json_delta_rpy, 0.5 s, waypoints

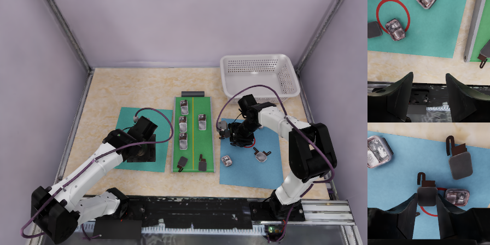R 285 -191 35, -2 34 -94, 100 3 -1, 33. L 175 206 122, 37 0 -93, 1 -100 1, 55. Camera -157 25 954, 51 3 -86, 1 -100 -3

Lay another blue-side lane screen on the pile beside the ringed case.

{"right": {"position": {"x": 44.6, "y": 41.8, "z": 34.3}, "rotation": {"roll": 0.5, "pitch": -1.8, "yaw": 18.1}, "grip": 0.31}, "left": {"position": {"x": -0.1, "y": 0.0, "z": -0.1}}}
